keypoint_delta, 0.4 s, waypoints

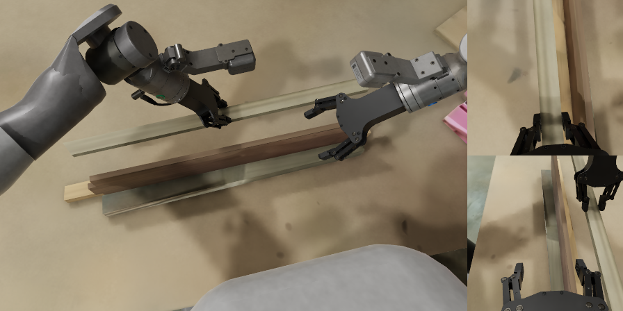R 144 562 264, -78 60 -17, -23 -1 97, 72. L -19 619 335, 51 85 12, 24 -1 -97, 29. Camera 777, 0 93 37, 100 0 0

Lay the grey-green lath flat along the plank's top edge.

R500500500501500496499500504 L504494485496500529510499473
